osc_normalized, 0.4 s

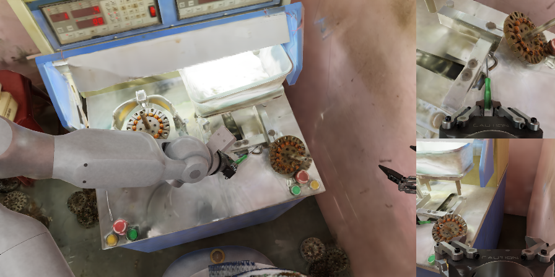R 298 -436 189, 75 33 -57, 38 -92 -3, 101. L 377 -76 17, 19 -44 -88, -85 -52 8, 13. Camera 120 35 845, 39 -5 -92, -12 -99 0

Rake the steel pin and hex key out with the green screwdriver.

[0.000, 0.000, 0.000, 0.000, 0.000, 0.000, -1.00, -0.012, 0.048, 0.014, 0.020, 0.003, -0.348, 1.00]
